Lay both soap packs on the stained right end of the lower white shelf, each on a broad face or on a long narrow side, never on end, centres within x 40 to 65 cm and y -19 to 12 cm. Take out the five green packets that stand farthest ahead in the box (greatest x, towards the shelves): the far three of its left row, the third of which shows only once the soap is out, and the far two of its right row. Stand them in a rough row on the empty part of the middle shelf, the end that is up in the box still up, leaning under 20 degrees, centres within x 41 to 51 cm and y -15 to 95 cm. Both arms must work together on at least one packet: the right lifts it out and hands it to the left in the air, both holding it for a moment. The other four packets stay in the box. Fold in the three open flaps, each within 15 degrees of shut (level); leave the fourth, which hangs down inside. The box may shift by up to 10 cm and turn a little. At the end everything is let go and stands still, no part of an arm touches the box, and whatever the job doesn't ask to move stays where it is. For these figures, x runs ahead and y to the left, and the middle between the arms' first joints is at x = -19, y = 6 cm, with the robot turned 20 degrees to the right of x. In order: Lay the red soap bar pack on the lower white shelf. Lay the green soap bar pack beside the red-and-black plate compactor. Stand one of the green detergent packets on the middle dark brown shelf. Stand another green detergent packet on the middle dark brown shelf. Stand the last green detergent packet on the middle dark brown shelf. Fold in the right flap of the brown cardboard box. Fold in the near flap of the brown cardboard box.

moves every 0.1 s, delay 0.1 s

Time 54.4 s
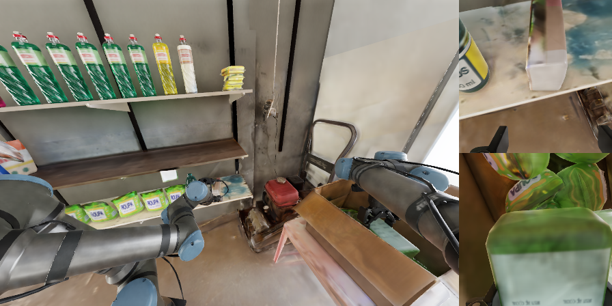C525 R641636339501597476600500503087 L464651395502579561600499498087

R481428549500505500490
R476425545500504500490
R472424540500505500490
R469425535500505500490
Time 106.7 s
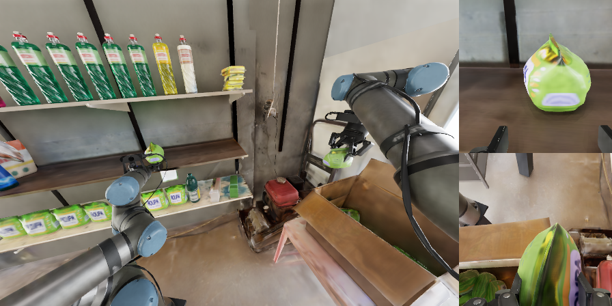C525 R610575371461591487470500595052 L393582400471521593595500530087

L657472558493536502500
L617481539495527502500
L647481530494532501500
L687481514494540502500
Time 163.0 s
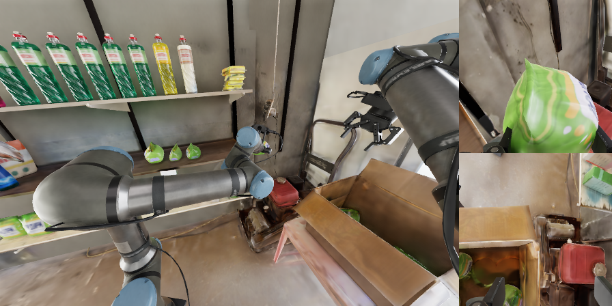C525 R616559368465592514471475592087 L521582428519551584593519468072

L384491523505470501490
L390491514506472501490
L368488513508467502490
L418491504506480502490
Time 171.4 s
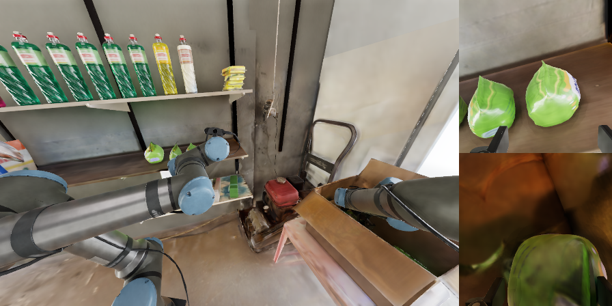C525 R652674370488597523507478597087 L471573411478539590597522514087

R494498485495503504500
R494498485495503503500
R495497486495503503500
R497498490496502502500
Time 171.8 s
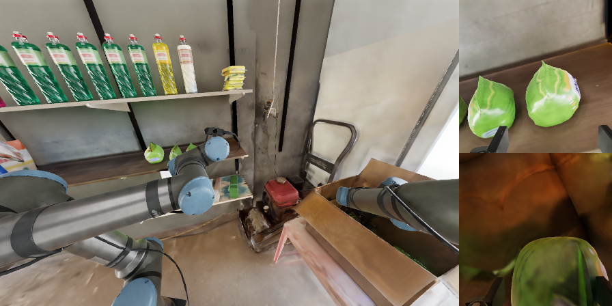C525 R650673364484597517511484598087 L471573411478539590597522514087

R497498491497501502500
R497498491497501502500
R496498490497502502500
R496499490496502502500
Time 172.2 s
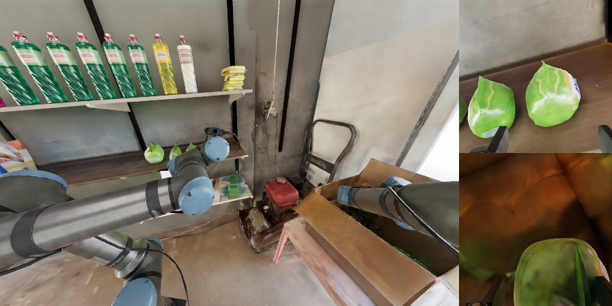C525 R649673361482597513513489599087 L471573411478539590597522514087

R497499492497502501500
R497499491497501501500
R498498493498501501500
R498499494
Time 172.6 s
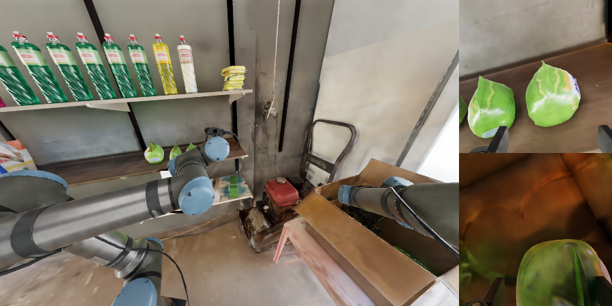C525 R648673359481598511515492599087 L471573411478539590597522514087

R499498499498501501500
R499496502498502502500
R499496504498502501500
R500498505
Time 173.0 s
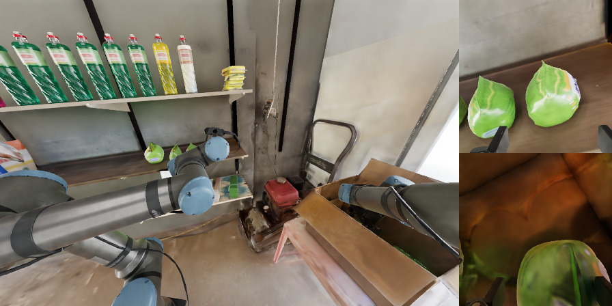C525 R647672358479597509517495598087 L471573411478539590597522514087

R501499504
R501499504
R500499503
R500499504
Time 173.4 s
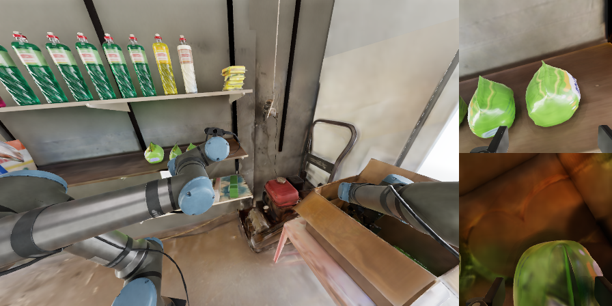C525 R648671360480597509517495598087 L471573411478539590597522514087

R501499504
R501499504
R500499503
R500498503
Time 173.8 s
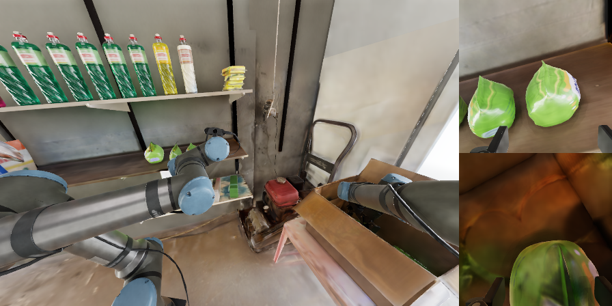C525 R648671361480598509517495598087 L471573411478539590597522514087

R500499503
R501499503
R500499503
R500498503
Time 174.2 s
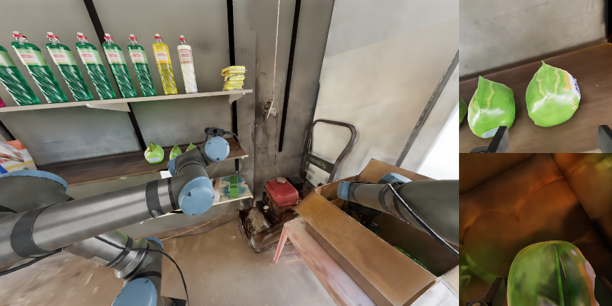C525 R648671362480598509517495598087 L471573411478539590597522514087

R500499502
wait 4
R501504501
R501507502
R501510502
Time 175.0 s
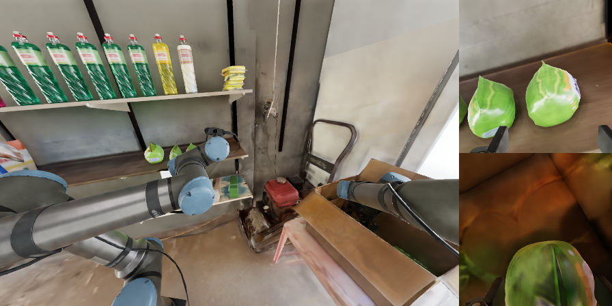C525 R648672362480598509517495598087 L471573411478539590597522514087

R501509501
R500509500
R500507500
R500507499
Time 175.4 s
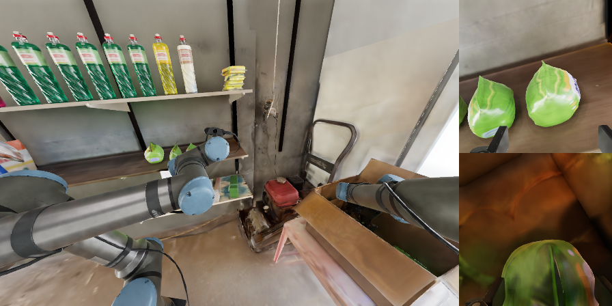C525 R649675363480598509517495598087 L471573411478539590597522514087

R500506499
R500507499
R500506499
R500505499
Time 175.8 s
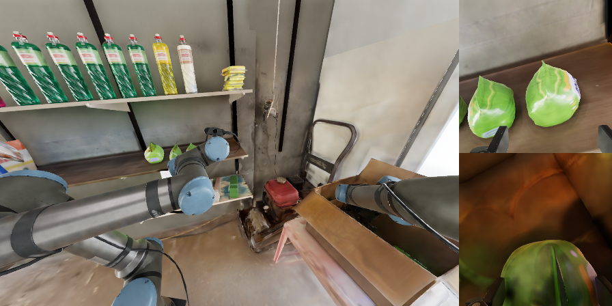C525 R649677363480598509517495598087 L471573411478539590597522514087

R500504499
R500504499
R500504500
R500503499
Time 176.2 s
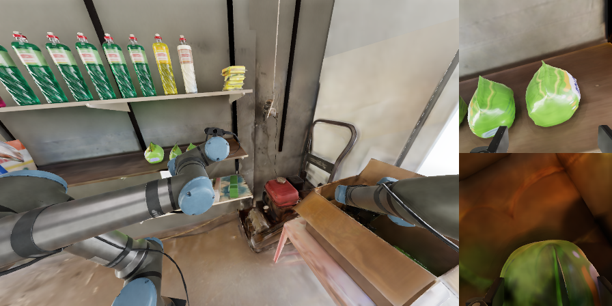C525 R648678363480598509517495598087 L471573411478539590597522514087

R500503499
R500503499
R500504500
R500504499
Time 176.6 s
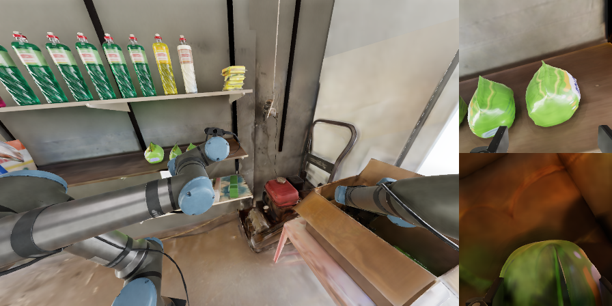C525 R649679363480598509517495598087 L471573411478539590597522514087

R500504499
R500503499
R500503500
R500503499
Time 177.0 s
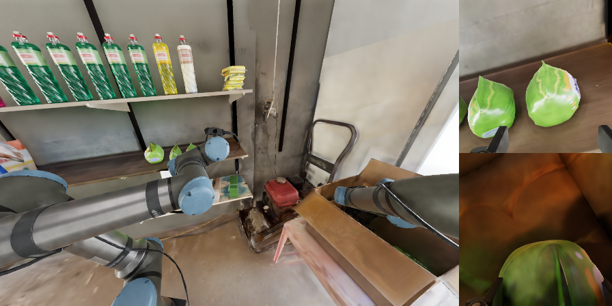C525 R649680363480598509517495598087 L471573411478539590597522514087

R500504499
R500503499
hold
hold
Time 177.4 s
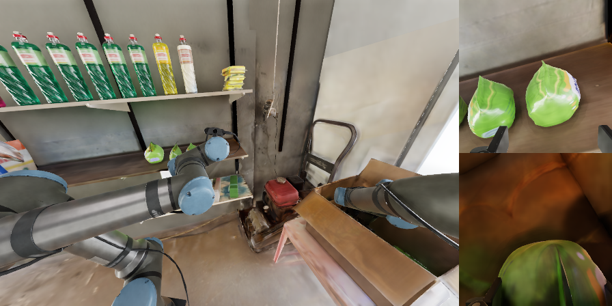C525 R648680363480598509517495598087 L471573411478539590597522514087

hold
R500498499500501500460
R500496500500501500460
R500496500500500500460
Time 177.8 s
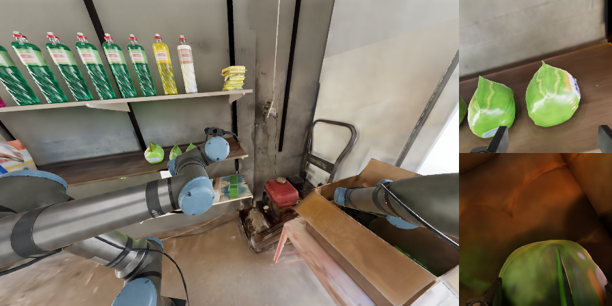C525 R649680363480598509518495598077 L471573411478539590597522514087

R500498500500500501460
R500499500500500500460
R500499501500500500460
R500499501500500500460
